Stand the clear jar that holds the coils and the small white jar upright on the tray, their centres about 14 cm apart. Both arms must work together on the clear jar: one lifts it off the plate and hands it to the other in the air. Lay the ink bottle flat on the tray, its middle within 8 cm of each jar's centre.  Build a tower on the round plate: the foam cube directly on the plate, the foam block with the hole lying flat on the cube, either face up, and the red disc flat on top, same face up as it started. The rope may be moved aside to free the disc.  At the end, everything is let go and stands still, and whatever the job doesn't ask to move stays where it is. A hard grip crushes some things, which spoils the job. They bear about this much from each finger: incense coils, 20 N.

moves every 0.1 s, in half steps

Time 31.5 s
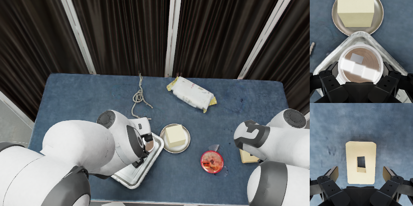C563 R606766327500600500507500400085e569618259 L490767334533594508524500403080e446620267

R501500499 L499524504
L500518503
L501512501
L501504501
hold
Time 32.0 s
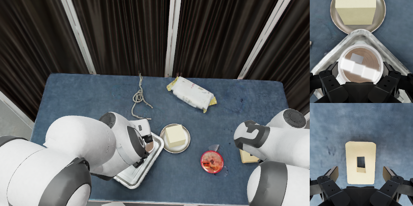C563 R606766327500600500507500400085e569619260 L490770335533594508524500403080e445622271

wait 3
R500524500
R500546500
R501560501
R500552503
R500530503
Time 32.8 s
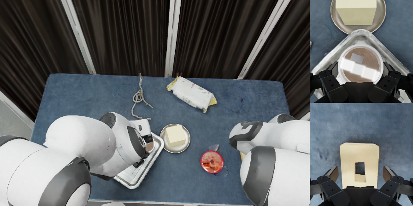C563 R606776327501600499507499400085e569623269 L490770335533594508524500403080e445622271

R500522503
R500512503
R500506503
hold
hold
